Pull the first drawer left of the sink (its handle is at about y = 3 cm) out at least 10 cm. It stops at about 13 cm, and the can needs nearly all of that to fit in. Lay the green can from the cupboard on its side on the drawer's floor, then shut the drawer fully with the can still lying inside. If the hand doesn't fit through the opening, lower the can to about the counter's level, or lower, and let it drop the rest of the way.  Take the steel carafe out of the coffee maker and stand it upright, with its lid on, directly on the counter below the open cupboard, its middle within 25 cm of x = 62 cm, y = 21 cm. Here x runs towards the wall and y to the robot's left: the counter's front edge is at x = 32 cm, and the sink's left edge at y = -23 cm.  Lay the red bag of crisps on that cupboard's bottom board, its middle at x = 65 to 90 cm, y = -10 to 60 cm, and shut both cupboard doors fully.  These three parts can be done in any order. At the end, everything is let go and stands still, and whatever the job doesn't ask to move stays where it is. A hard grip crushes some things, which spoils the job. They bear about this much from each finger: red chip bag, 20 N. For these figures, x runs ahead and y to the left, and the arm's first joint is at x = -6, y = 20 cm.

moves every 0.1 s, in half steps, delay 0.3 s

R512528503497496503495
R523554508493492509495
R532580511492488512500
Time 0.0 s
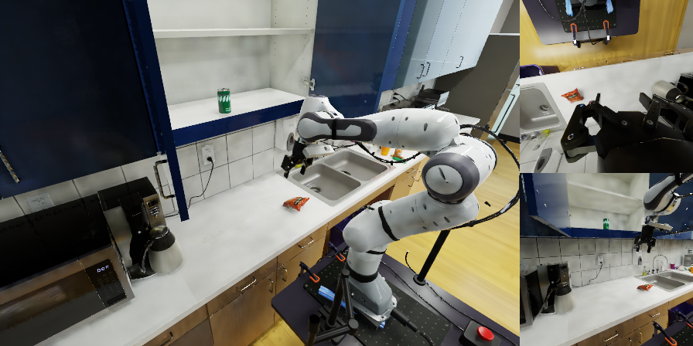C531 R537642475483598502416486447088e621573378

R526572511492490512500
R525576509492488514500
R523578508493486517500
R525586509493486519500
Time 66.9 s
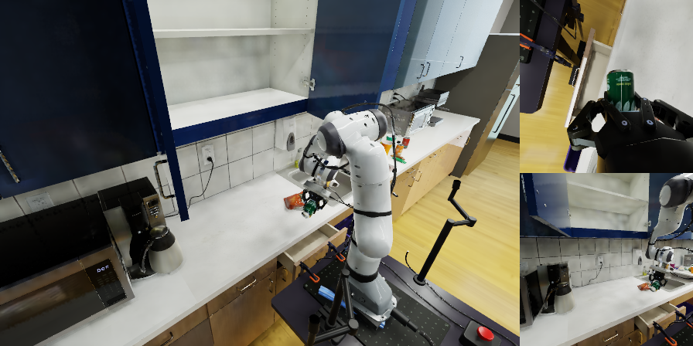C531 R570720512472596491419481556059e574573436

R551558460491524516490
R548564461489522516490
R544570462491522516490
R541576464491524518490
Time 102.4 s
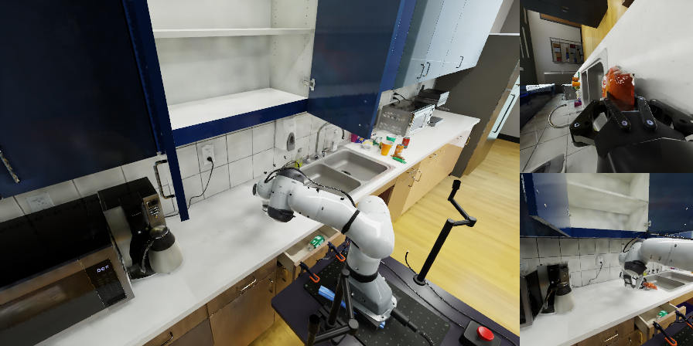C531 R567738568583544536464590475052e527643446

R506486510500500492500
R508496508500500494500
R510502507
R510504507
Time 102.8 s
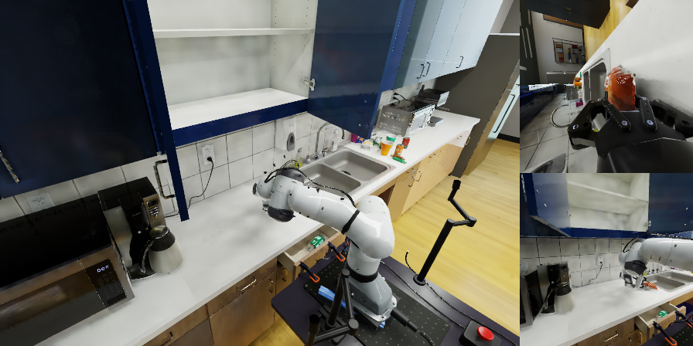C531 R568736569584542536466590475057e527643446

R510508507
R510512507
R509510507
R504508507e506508510
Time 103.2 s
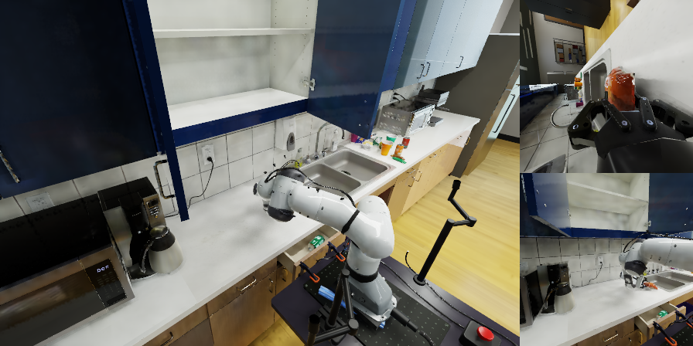C531 R569736569584541535466591475057e527643447

R500506508e506506510
R498504508
R496502507
R496502507
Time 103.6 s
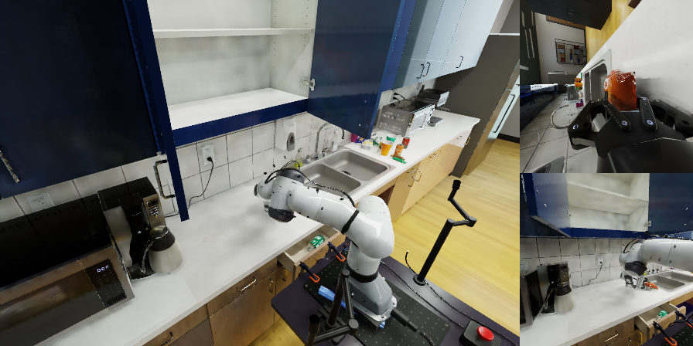C531 R571737569585540535467591475057e527644447

R496502505
hold
hold
hold
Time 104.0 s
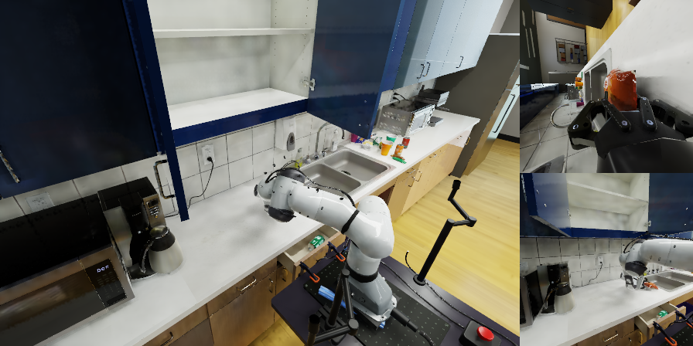C531 R571737570584540536468591475057e528644448

hold
hold
hold
hold
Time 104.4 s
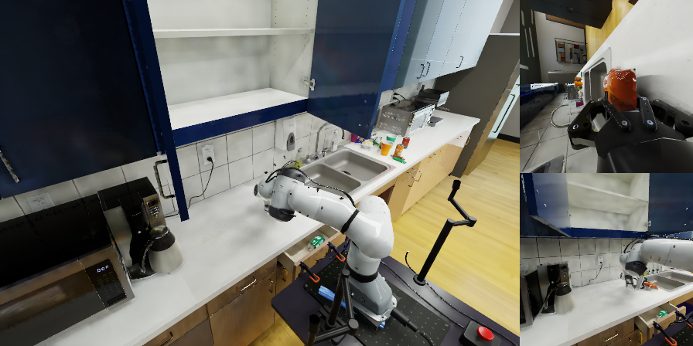C531 R570738570584540536467591475057e528644448

hold
R504500499500492506506
R506500500501484513506
R512504501500484515505
R520500495501486513500
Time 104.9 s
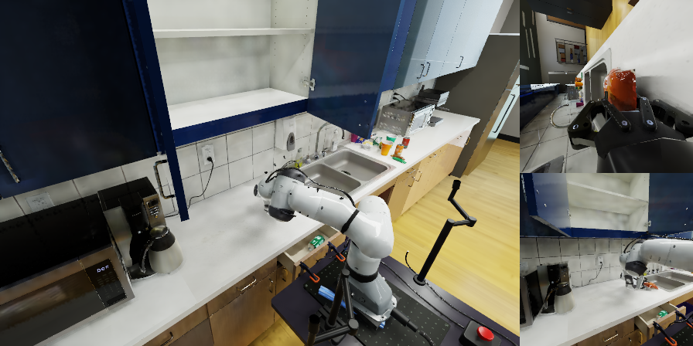C531 R570738570585540536468591475057e528644448

R517496492499492510500
R515496492500494508500
R514498494498496506500
R510498493498496506500
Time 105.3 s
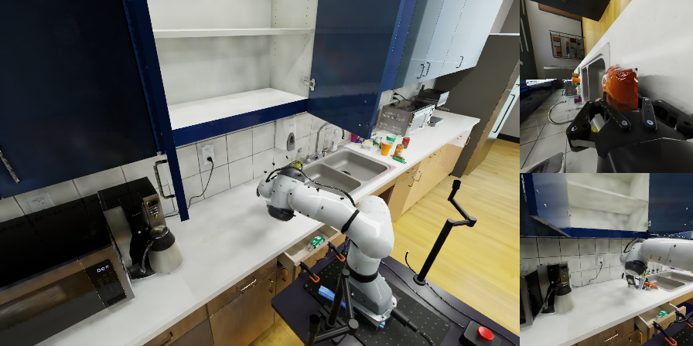C531 R572739572580543541466590473063e528643448

R508496494
R508492494499498502500
R507488496499498498500
R507484498500498494500
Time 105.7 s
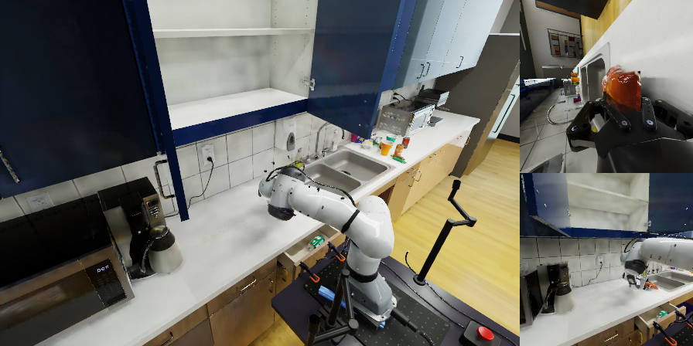C531 R573739572580544542465590473063e528642448

R507480498499500489500
R505482497501500490500
R502484501500500492500
R499488502
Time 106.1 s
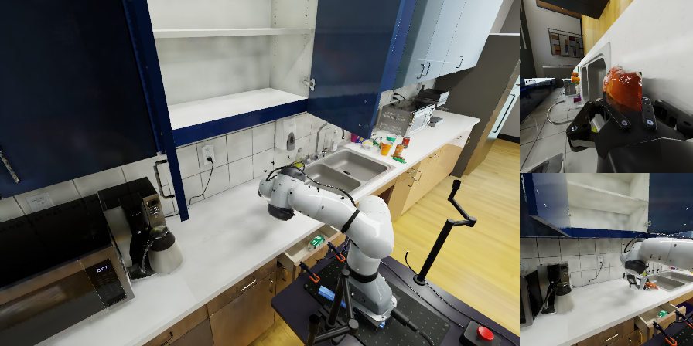C531 R574739572580543542466590472063e528642448

R499488502
R501488502
R501488502
R501488502
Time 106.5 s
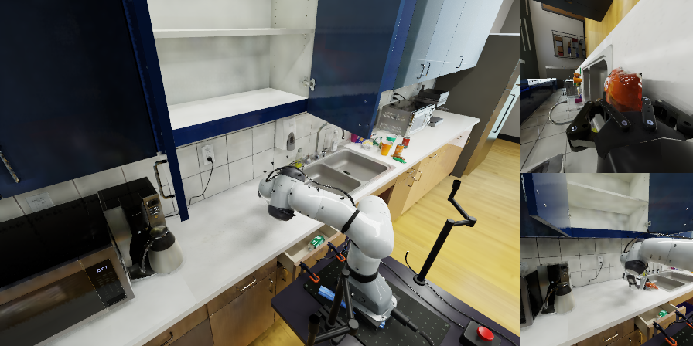C531 R574738571582541541468591472063e527643447

R501492502
R502494501
hold
hold
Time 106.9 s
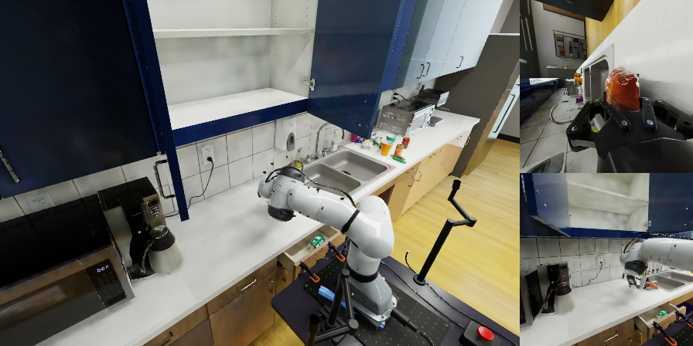C531 R574737571582540541469591473063e527643447

hold
hold
hold
R501502496
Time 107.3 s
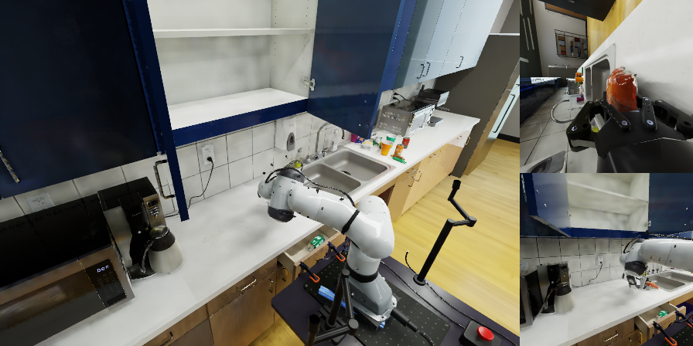C531 R574737572582539542470591473063e527643447

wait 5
R498504499
R498508499
R498506499
R498506501
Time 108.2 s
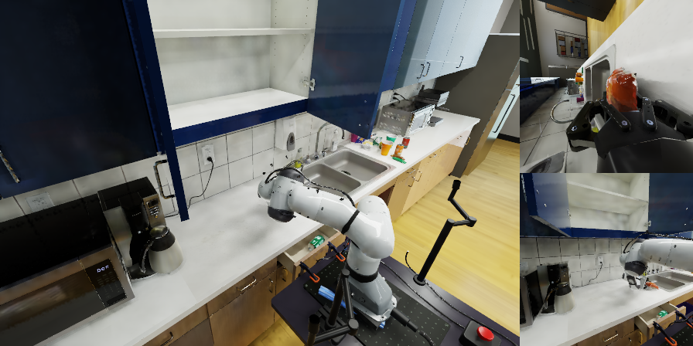C531 R574737571582539542470591472063e527643446

R498506501499500502484
R498506501499500502484
R498506501499500502487
R498506501
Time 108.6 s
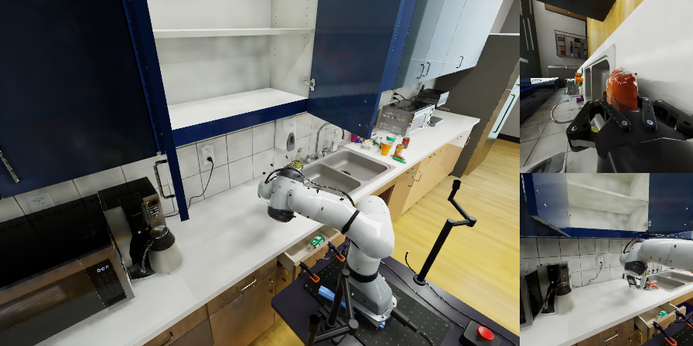C531 R574737571582539541470591473062e527643446

R498506501
R498506501
R498504501
R499504502
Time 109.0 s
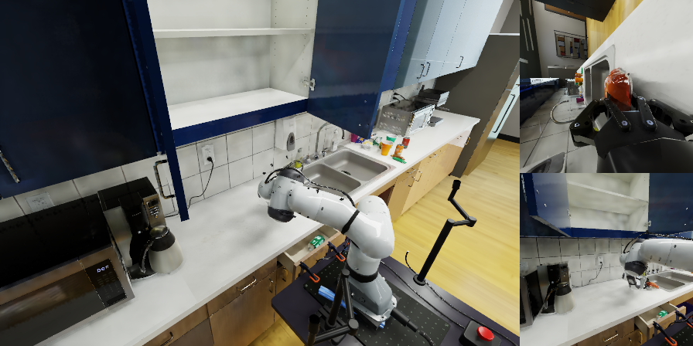C531 R574737571582540541470591473047e527643446

R499504502
R499504502
R499504502
R499502502
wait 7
R498500499500500500505
R498498499500500500505
R500498500500500500495
R500496500500500500492
R500496500500500500494
hold
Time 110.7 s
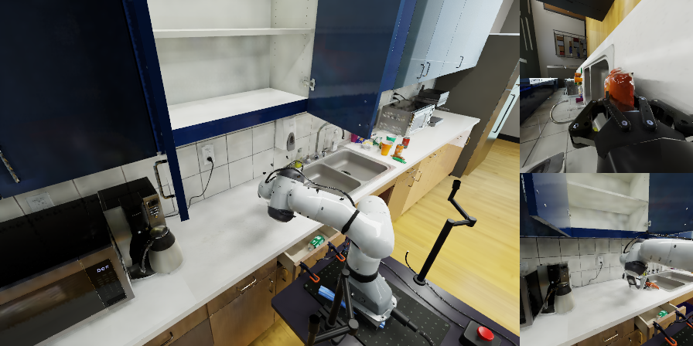C531 R574738571582540541469591472051e527643447

hold
hold
hold
hold
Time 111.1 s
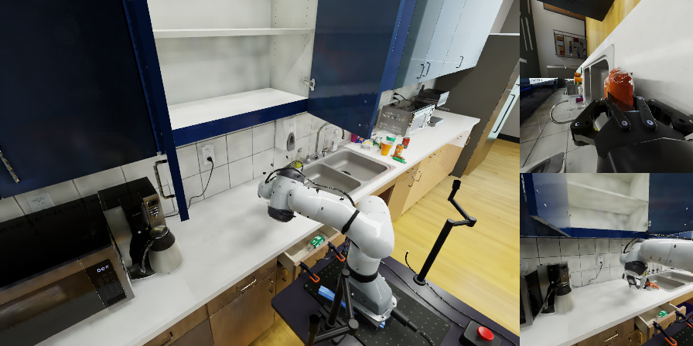C531 R574737571582540541469591472044e527643447

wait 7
R502494499
R504490501
R506482502
R508474502
R506476502
R504482499
R502490499
R503494497
R502496499
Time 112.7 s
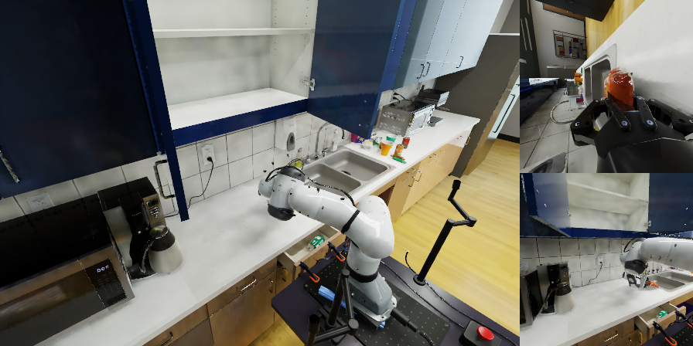C531 R574735572582541541468591472044e527642447

R502496499
R501496498
R500496500
R498496499
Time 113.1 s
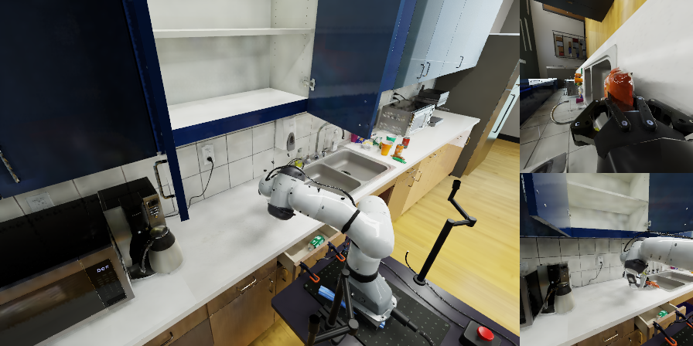C531 R575735572582541541468591472044e527641447

R498496499
R498496499
hold
hold
